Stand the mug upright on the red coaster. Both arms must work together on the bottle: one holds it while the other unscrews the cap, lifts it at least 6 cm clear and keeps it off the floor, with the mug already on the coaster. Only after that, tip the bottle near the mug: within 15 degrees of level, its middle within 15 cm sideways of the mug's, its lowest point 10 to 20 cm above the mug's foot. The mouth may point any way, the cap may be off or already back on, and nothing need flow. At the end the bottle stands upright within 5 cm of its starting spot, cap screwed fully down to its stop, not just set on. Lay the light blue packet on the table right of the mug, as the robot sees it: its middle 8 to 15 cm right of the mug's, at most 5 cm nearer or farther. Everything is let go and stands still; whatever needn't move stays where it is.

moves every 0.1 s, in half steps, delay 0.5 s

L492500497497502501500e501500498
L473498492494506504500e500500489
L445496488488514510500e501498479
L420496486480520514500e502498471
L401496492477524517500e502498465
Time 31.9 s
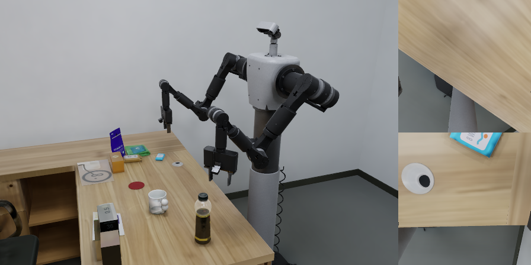C520 R451693797501600500468500595080e510673827 L525680596499600503412498547080e572668633

L383496504475530521500e502496458
L374500518473536522500e504496455
L374508535473540522500e504494455
L378518554475542521500e504494453
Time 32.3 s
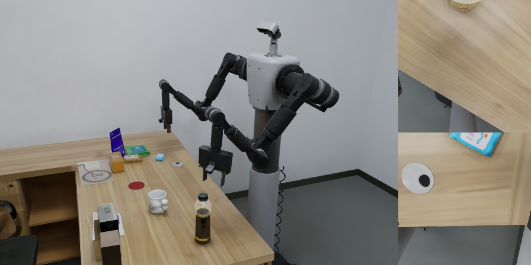C520 R451693797501600500468500595080e510673827 L515680595493600497416495554080e572668630

L387532572481544518500e503490450
L403546584484544515500e503490450
L423560589484542513500e506490453
L444570590488540510500e507490458
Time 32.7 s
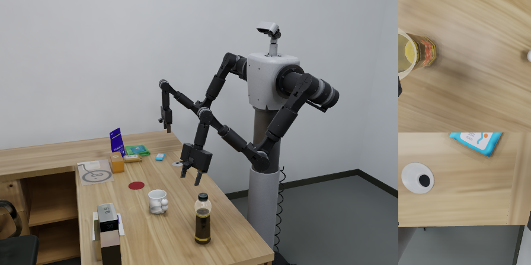C520 R451693797501600500468500595080e510673827 L488679598472594483432494573080e572667623

L466580588491538507500e506492460
L483578577494534504500e507492464
L498578565496528501500e507492470
L504566548497522501500e504494476
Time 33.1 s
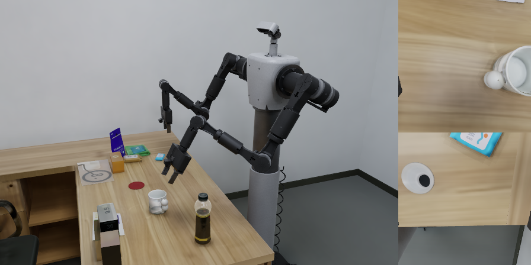C520 R451693797501600500468500595080e510673827 L464687616452586483461496592080e573665614

L508552531498516499500e505496481
L508534514499508497500e503496486
L504512499e503498492
L504502495
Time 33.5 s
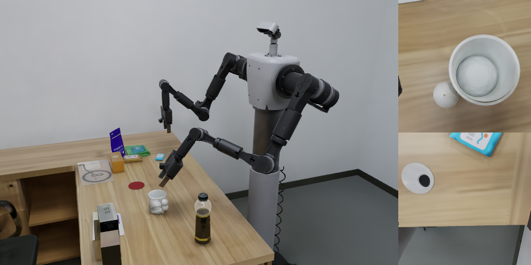C520 R451693797501600500468500595080e510673827 L456702636443582494488499599080e574664607

L502500494
L502502494
L502502494
L502500494
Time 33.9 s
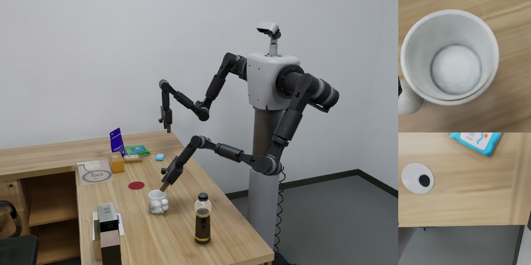C520 R451693797501600500468500595080e510673827 L457711643442582500499499600080e575663604

L501500496
hold
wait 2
L491504507500500500470
L486508516500500500470
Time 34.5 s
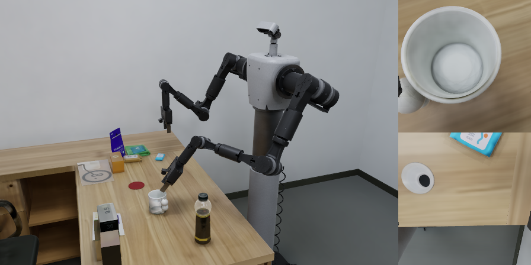C520 R451693797501600500468500595080e510673827 L457712643443582499498500600080e575663604

L484510522500500500486e497516544
L481510523e497520550
L482510527
L484510526
L484510522
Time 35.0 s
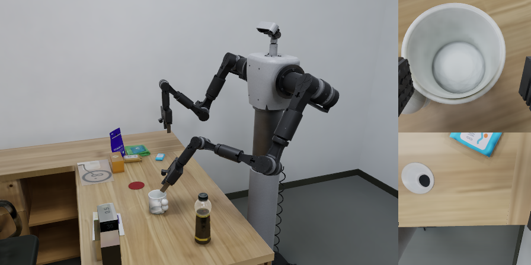C520 R451693797501600500468500595080e510673827 L456713643443582499498500600060e574663605

L490506516e500510528
L494512506e506514525
L494524504
L493528502
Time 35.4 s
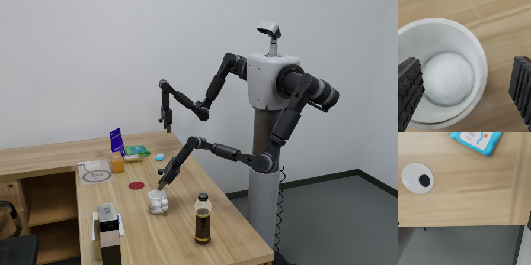C520 R451693797501600500468500595080e510673827 L452714647443582499498500600052e572665612

L493528502
L494526500
L494522500
L496516501
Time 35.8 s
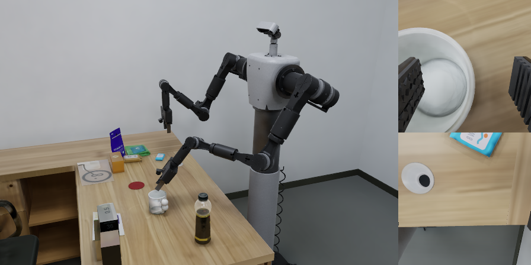C520 R451693797501600500468500595080e510673827 L449716649442581499498500600052e571665617

L497514501
L496514501
L498510499502500501460
L500502500502500501460
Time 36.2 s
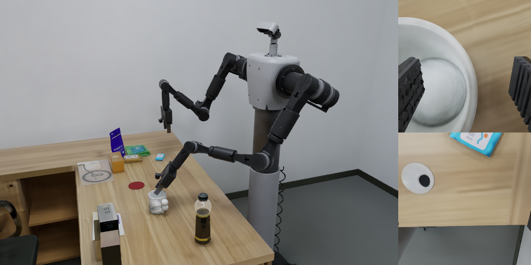C520 R451693797501600500468500595080e510673827 L448722649442582499498500600052e571666619

L500500500500500500465
L500500500500500500483
L500500500500500500492
L500500500500500500492
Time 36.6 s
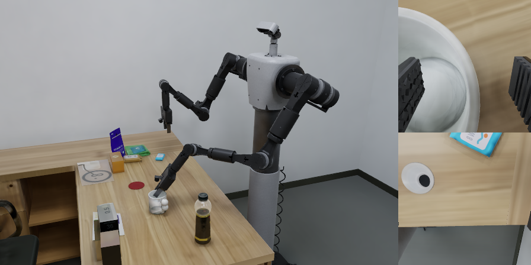C520 R451693797501600500468500595080e510673827 L447725650442582499498500600044e570666620

L500500500500500500492
hold
hold
L500470513
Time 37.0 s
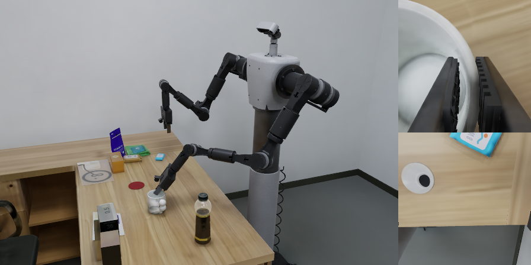C520 R451693797501600500468500595080e510673827 L447725650442581500498499600010e570666620

L497440525
L494456517
L495484509
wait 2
L491508571500512500492e483494536
L480514706500534500492e454478602
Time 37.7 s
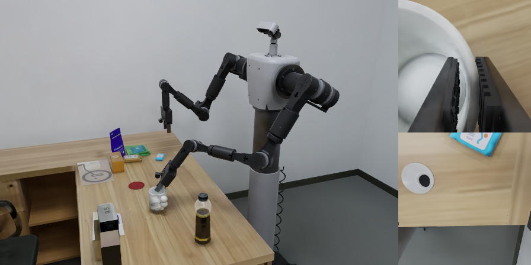C520 R451693797501600500468500595080e510673827 L448720652443582499498499600010e570665620

L481506738500540500492e447468621
L489490634500522500492e471478568
L496492535
hold
hold
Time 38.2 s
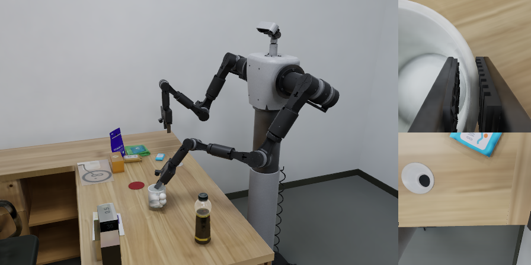C520 R451693797501600500468500595080e510673827 L447721663443582503505500600010e567664625

hold
hold
L500512500
L500524500501500503492
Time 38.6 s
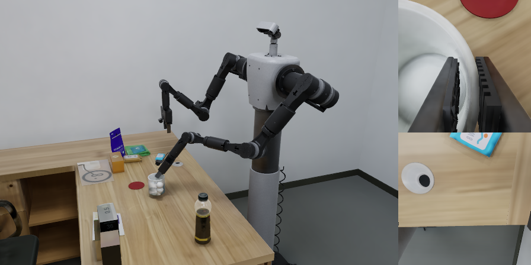C520 R451693797501600500468500595080e510673827 L445720688444582511519500598010e561660638

L502524501
L502518501
L502510501
L500508500
L500508500
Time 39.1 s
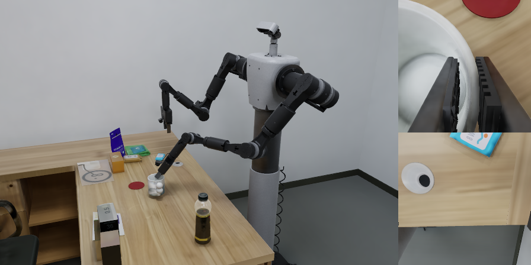C520 R451693797501600500468500595080e510673827 L444721687443582511519500598010e562661638

L502504501500500500536
L502502501500498500536
L500500500500498500523
hold
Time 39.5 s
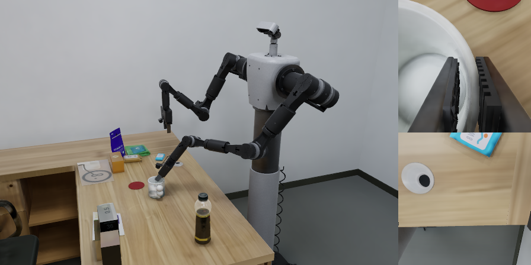C520 R451693797501600500468500595080e510673827 L444725687443581511519500598010e562661639

hold
hold
hold
L514460497
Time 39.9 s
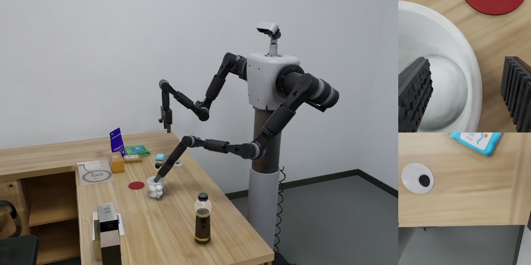C520 R451693797501600500468500595080e510673827 L444724687442581511519500598044e562661639

L527420495
L539422493502502501514
L550442486500502500514e534528478
L555448484e538532484
L557448489
L556448486
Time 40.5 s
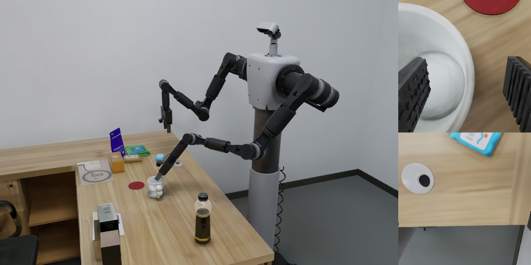C520 R451693797501600500468500595080e510673827 L446719687443581511518500598045e564662637

L553448488
L531470492
L507492498e509508505
Le505506510
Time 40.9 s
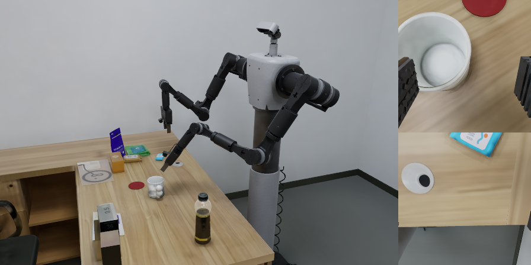C520 R451693797501600500468500595080e510673827 L456705685443581511519500598059e569667632

hold
hold
hold
L503504492500496500500e504504499
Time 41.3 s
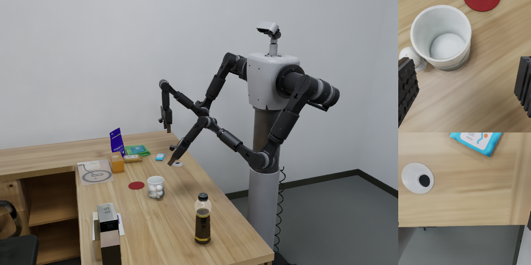C520 R451693797501600500468500595080e510673827 L464697682443581511519500598059e572669629

L505516474497488501500e512508496
L508532448494480500500e522516493
L515546423492472499500e532522488
L526556401490464503500e543526482
L536560383486458503500e552530479
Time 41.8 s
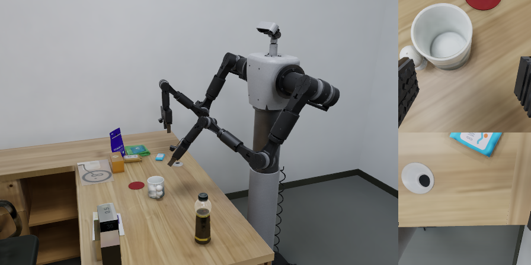C520 R451693797501600500468500595080e510673827 L465697682443581511519500598059e573670629

L547562370485452505500e559532479
L558558364483450511500e568534476
L570552360480452514500e575532474
L580544363479454518500e578530473
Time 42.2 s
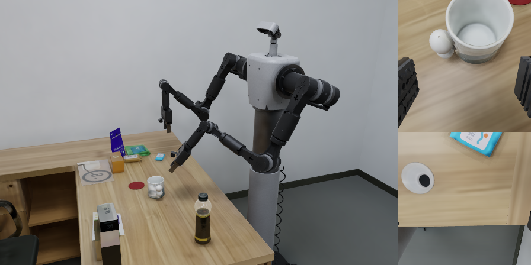C520 R451693797501600500468500595080e510673827 L466703670441580497500504600059e578673628

L586532370477454523500e581526472
L590520382475460527500e582522474
L588506398476466530500e582518474
L590498411478472530500e579514476
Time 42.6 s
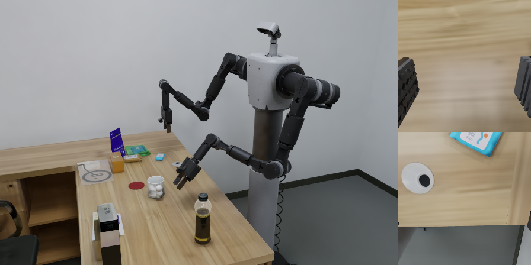C520 R451693797501600500468500595080e510673827 L476713642441573466464513592059e591680623

L586490427478478530500e577510477
L578484443480484531500e569506480
L568484459483490528500e562504482
L560484471485492524500e552502485
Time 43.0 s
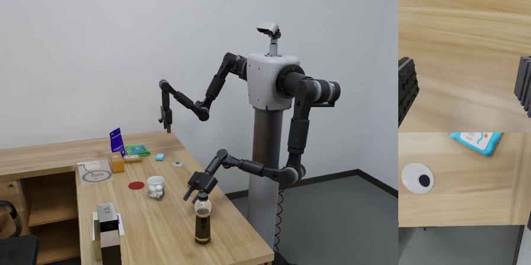C520 R451693797501600500468500595080e510673827 L492717615444553437433516572059e607685617

L548486479489496519500e543500488
L536490488491498514500e534500489
L524496494495500509500e519500494
L509500499e510500497
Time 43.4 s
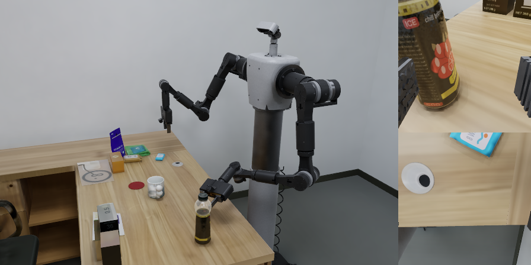C520 R451693797501600500468500595080e510673827 L509713601445529422420506559059e621687613

hold
hold
hold
hold
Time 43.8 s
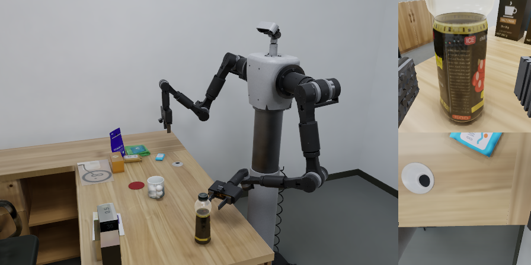C520 R451693797501600500468500595080e510673827 L518710597444514418417499556059e629687611

R496504499499494502500e501500504
R484516496497480503500e499500519
R473530492495464507500e498498540
R467546490493450508500e500496559
R471560487490438509500e500494575
R474570489488434510500e503490586
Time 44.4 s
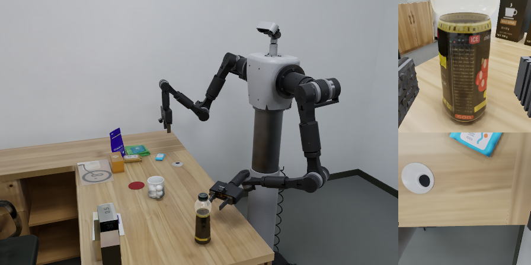C520 R451693797501600500468500595080e510673828 L519710597444514418417499556059e630687610

R482576491485436507500e503484591
R490576498483440506500e504478595
R495576509482444508500e507472598
R499572521482454508500e508470594
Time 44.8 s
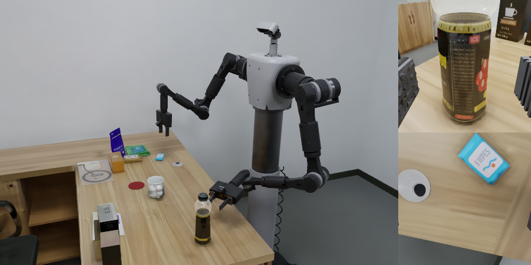C520 R445700794496600493440503580080e510672836 L519710597444514418417499556059e630687610

R499562532482466508500e510468584
R496552539486474510500e509468576
R496542541491482507500e506470560
R495532537494488506500e505476544
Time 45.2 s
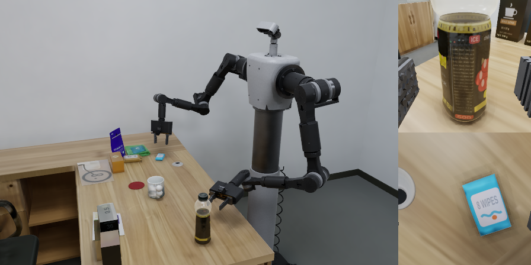C520 R440714789495597475409506540080e511669854 L519710597444514418417499556059e630687610

R496518524496494505500e503484527
R500508513e502494511
R501502504
hold
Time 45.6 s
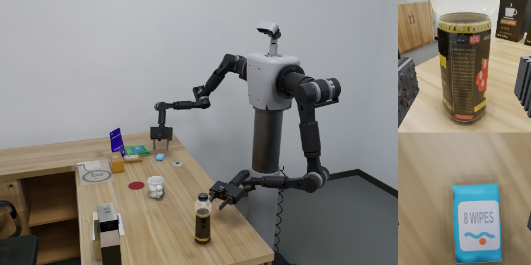C520 R439726793496592461401502515080e512663870 L519710597444514418417499556059e630687610

hold
hold
R497512501501502498492
R496524501501502498492
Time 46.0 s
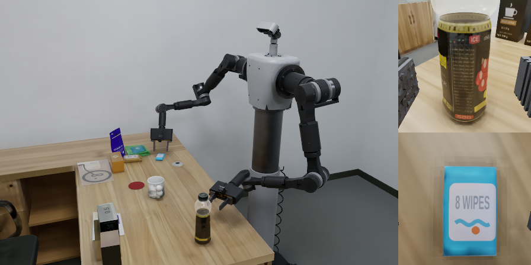C520 R439729797495591458401500511080e513660876 L519710597444514418417499556059e630687610

R494528500
R494526498
R496526499
R501526498
R503524499
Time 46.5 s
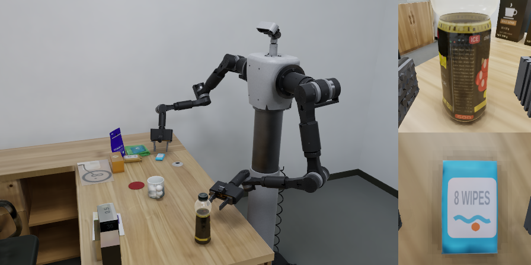C520 R438731798496591459401501512075e513660876 L519710597444514418417499556059e630687610

R503516499
R501510498
R501506498
R501506498
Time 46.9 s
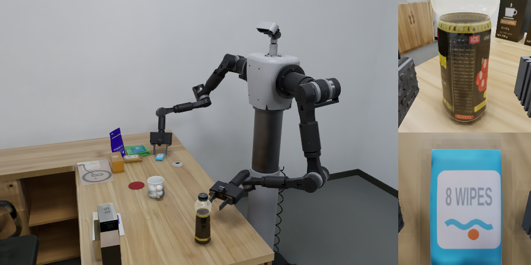C520 R437737798496591459401501512073e513662873 L519710597444514418417499556059e630687610

R500508500
R500508500
R501504498500500500492
R501500498500500500492
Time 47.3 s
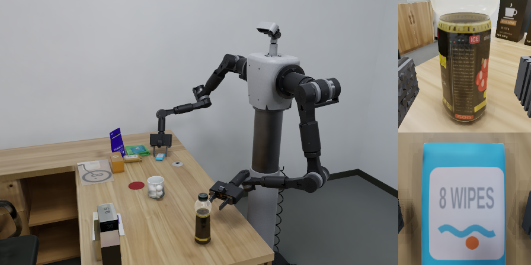C520 R437739798496591458401501512073e514663872 L519710597444514418417499556059e630687610

R501500498498500499484
R500500500500500500484
R500500500500500500484
R501500498498500499484
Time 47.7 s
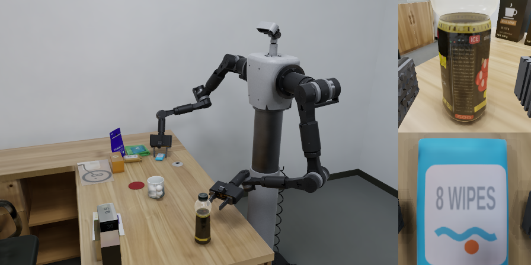C520 R437741798495591458401501512071e514663871 L519710597444514418417499556059e630687610

R500500500500502500484
R500500500500500500484
R502500501500500500492
R500500500500500500492
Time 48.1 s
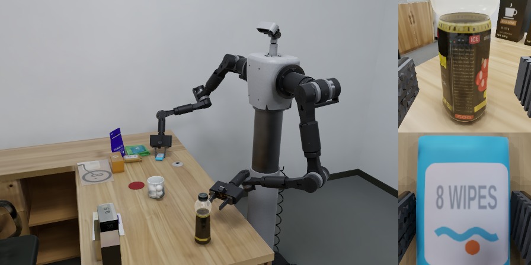C520 R437741798496591458401501512051e514663871 L519710597444514418417499556059e630687610

R500500500500500500492
hold
R494468487
R488436474
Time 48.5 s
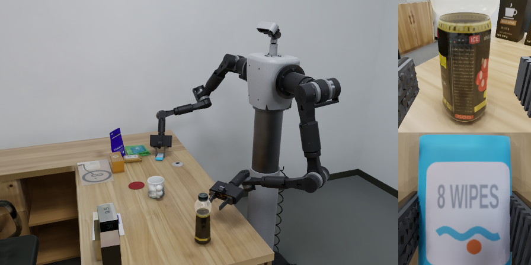C520 R437741798496591458401501512045e514664871 L519710597444514418417499556059e630687610

R483420466
R482420468
R488454481
R494484494
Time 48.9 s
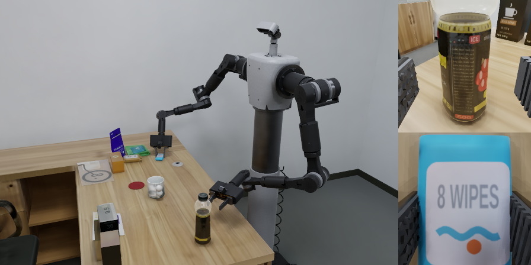C520 R438741797496591458401501512045e513663871 L519710597444514418417499556059e630687610

hold
hold
hold
hold
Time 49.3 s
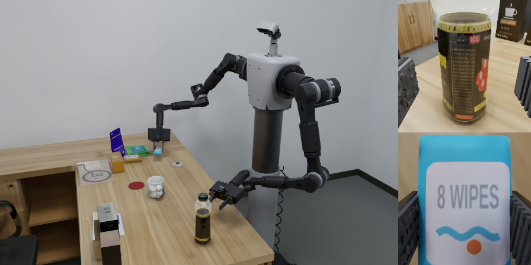C520 R435726791496591458401501512045e509660870 L519710597444514418417499556059e630687610

R493502495500504500490e498502493
R476510483502514501490e494510475
R457516465502524501490e489520447
R441520445500534500490e486526422
R433522427500542500490e484526403
R434522408500546500490e482524385
R439518393497546501490e485518373
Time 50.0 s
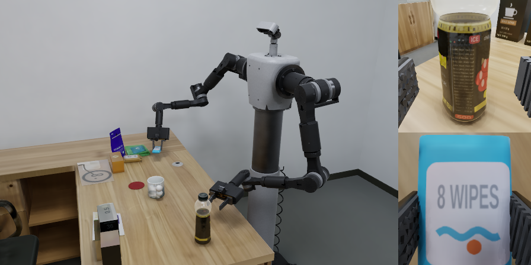C520 R433726791494591459401500515045e508660868 L519710597444514418417499556059e630687610

R448514381496546501490e487510361
R461508373496544499490e489500360
R472502366496540499490e492490359
R486492369496532501490e498484372
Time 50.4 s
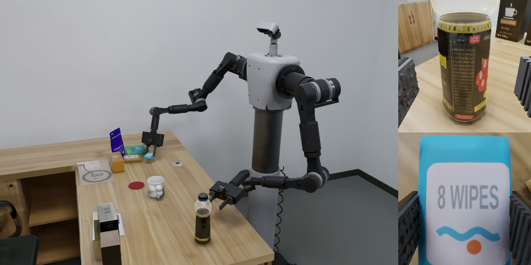C520 R421732781483592465409499543045e505665852 L519710597444514418417499556059e630687610

R497488375496528501490e504480384
R504486391496522501490e505478404
R507484417496514501490e506482430
R504488448497506501490e505488457
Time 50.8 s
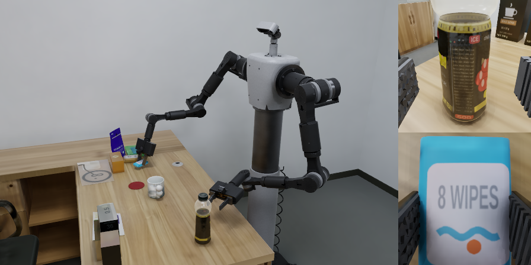C520 R410736759471592474430499572045e503667826 L519710597444514418417499556059e630687610

R502496477e502496484
R503498492
hold
hold
